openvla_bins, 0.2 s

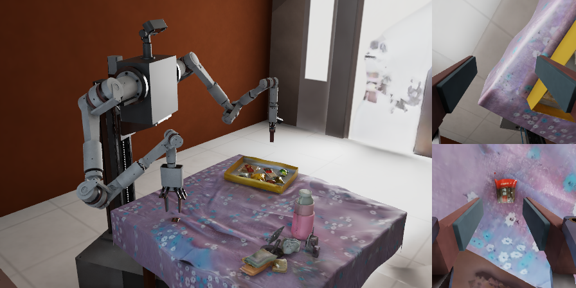R -173 265 1664, 0 94 34, 98 6 -16, 46. L 306 -28 2241, 0 94 35, -12 35 -93, 67. Camera 884, 0 -94 -34

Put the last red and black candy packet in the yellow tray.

132 146 136 128 132 128 132 128 128 128 128 128 128 221
